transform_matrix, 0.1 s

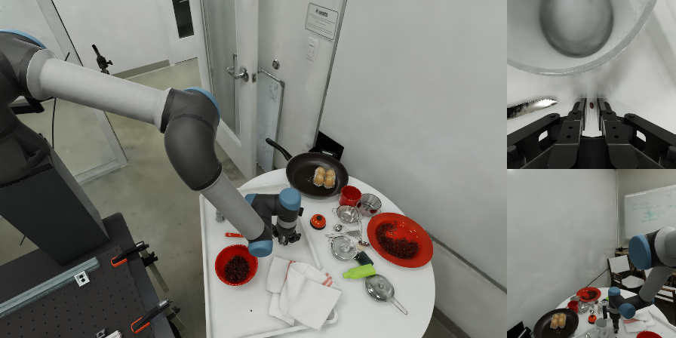R 610 -316 26, 0 0 -100, 50 -87 0, 13. Camera 175 -684 1019, 42 56 -71, 80 -60 0
matrix: 0.865 0.502 -0.005 0.610 0.502 -0.865 0.000 -0.316 -0.004 -0.002 -1.000 0.026; gripper: 0.013

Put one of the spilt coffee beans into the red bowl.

matrix: 0.865 0.502 -0.004 0.610 0.502 -0.865 0.000 -0.316 -0.004 -0.002 -1.000 0.026; gripper: 0.002
